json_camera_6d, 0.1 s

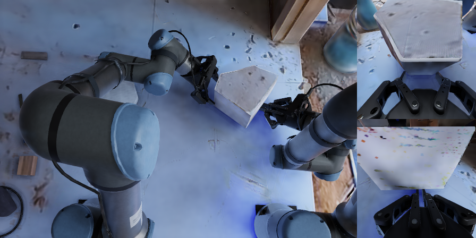R 308 -45 1003, -65 -31 69, 61 -76 22, 11. L 141 -95 1004, 65 46 60, -36 89 -29, 84. Camera 973, -1 -29 -96
{"right": {"position": [0.308, -0.045, 1.003], "rotation": [-0.456, -0.568, -0.685, 0.609, -0.761, 0.225], "gripper": 0.011}, "left": {"position": [0.141, -0.095, 1.004], "rotation": [0.668, 0.027, -0.744, -0.359, 0.887, -0.290], "gripper": 0.084}}

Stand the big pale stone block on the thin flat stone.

{"right": {"position": [0.300, -0.047, 0.999], "rotation": [-0.455, -0.561, -0.692, 0.604, -0.765, 0.224], "gripper": 0.012}, "left": {"position": [0.136, -0.096, 1.000], "rotation": [0.663, 0.030, -0.748, -0.359, 0.889, -0.283], "gripper": 0.075}}
